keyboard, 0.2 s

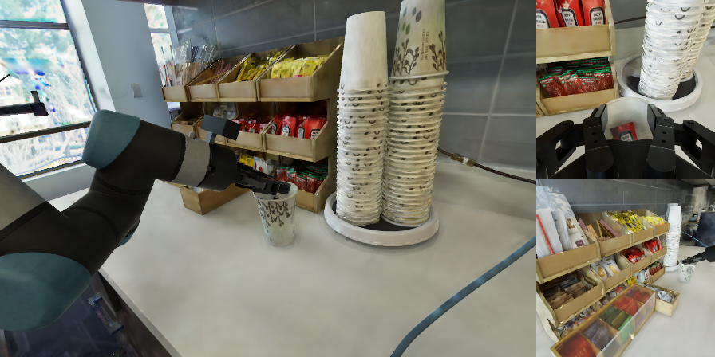R -8 199 463, 73 50 48, 55 0 -84, 46. Camera 327, -4 38 93, 100 10 0

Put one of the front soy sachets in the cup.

-
